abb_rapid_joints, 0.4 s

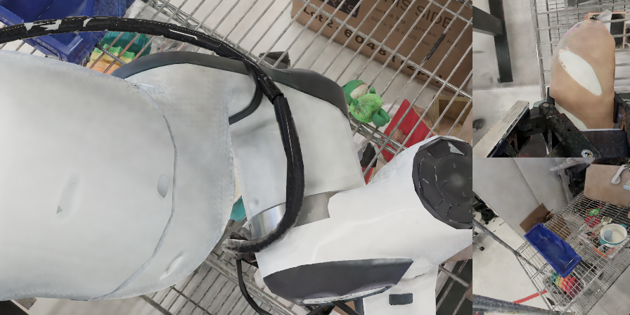R joints -5 41 -14 -108 27 140 53, 577 -178 60, -3 16 -99, 100 -3 -3, 55. Camera 323 -244 912, 32 26 -91, 62 -78 0
MoveAbsJ [-5.4,40.8,-14.3,-108.2,27.4,140.0,52.7], vmax, fine, tool0;
g_MoveTo 55.2;

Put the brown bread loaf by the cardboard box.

MoveAbsJ [-7.0,44.6,-12.5,-106.4,29.7,143.9,50.7], vmax, fine, tool0;
g_MoveTo 15.5;
